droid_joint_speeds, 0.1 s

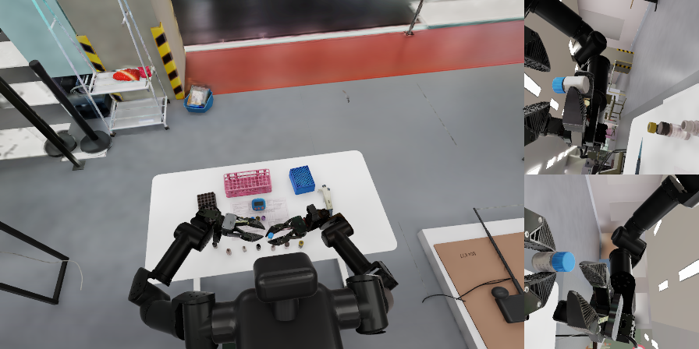R joints -17 -28 29 -88 -34 -4 83, 329 9 197, -29 95 6, 96 29 -4, 21. L joints -29 48 -39 -100 -132 -14 73, 347 33 232, -28 -95 -12, 94 -25 -23, 35. Camera -100 46 1366, 54 -3 -84, -10 -99 -3

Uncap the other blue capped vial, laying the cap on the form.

[0.00, 0.00, 0.00, 0.00, 0.00, 0.00, 0.00, 0.92, 0.03, -0.07, -0.07, -0.06, -0.05, -0.01, -0.11, 0.63]
